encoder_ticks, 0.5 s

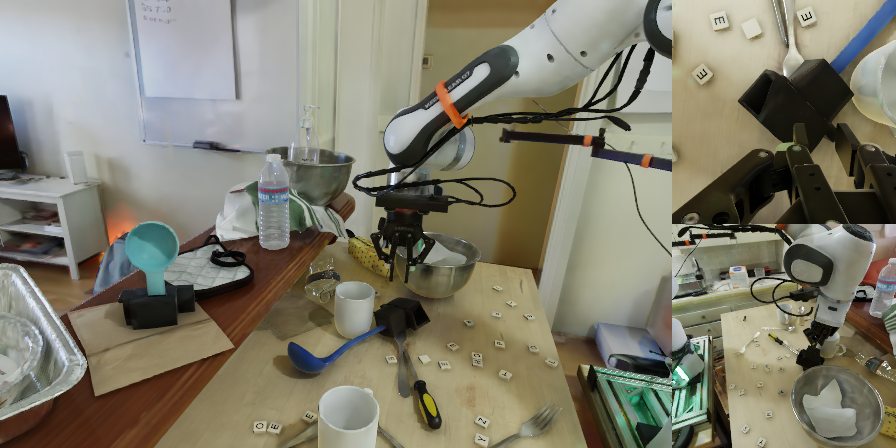R joints -18 13 -10 -120 18 123 42, 490 -210 121, -3 27 -96, 99 12 0, 27. Camera 402 592 527, 26 -90 -35, -96 -29 4
1840,2195,1930,680,2252,3442,2531,27

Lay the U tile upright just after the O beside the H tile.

1776,2460,1948,979,2320,3308,2426,28
